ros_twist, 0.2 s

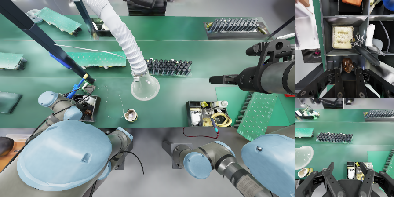R 374 -310 431, 50 1 -87, 1 -100 0, 88. L 314 473 52, 0 0 -100, 100 -6 0, 41. Camera 163 10 789, 33 -1 -94, -1 -100 1

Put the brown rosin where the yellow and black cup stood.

right_twist: {linear: {x: 0.000, y: 0.000, z: 0.000}, angular: {x: 0.00, y: 0.00, z: 0.00}}
right_gripper: {position: 0.088}
left_twist: {linear: {x: -0.001, y: -0.001, z: -0.036}, angular: {x: 0.00, y: 0.00, z: 0.00}}
left_gripper: {position: 0.030}
